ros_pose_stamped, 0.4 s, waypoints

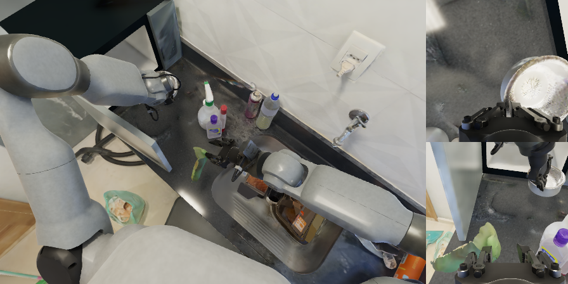R 377 92 178, 17 74 -65, 98 -17 6, 42. L 563 339 96, 42 17 -89, 60 68 41, 9. Camera 123 -26 935, 34 14 -93, 37 -93 0
right_pose: {position: {x: 0.3774, y: 0.0925, z: 0.1782}, orientation: {x: -0.686, y: -0.597, z: -0.335, w: 0.246}}
right_gripper: {position: 0.0416}
left_pose: {position: {x: 0.5629, y: 0.3392, z: 0.0962}, orientation: {x: 0.364, y: 0.902, z: 0.163, w: 0.166}}
left_gripper: {position: 0.0092}

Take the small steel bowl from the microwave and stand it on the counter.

right_pose: {position: {x: 0.3777, y: 0.0932, z: 0.1784}, orientation: {x: -0.683, y: -0.600, z: -0.335, w: 0.247}}
right_gripper: {position: 0.0424}
left_pose: {position: {x: 0.5767, y: 0.3178, z: 0.0912}, orientation: {x: 0.454, y: 0.864, z: 0.131, w: 0.172}}
left_gripper: {position: 0.0000}
